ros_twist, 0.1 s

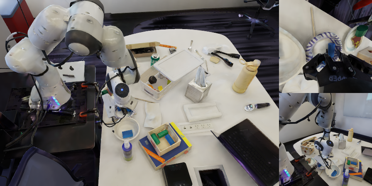R 349 -10 40, -4 36 -93, -18 91 36, 41. Camera 353 -753 1087, 9 62 -78, 99 -14 0

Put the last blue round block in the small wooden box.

twist: {linear: {x: 0.001, y: 0.012, z: -0.025}, angular: {x: 0.00, y: 0.00, z: 0.00}}
gripper: {position: 0.041}
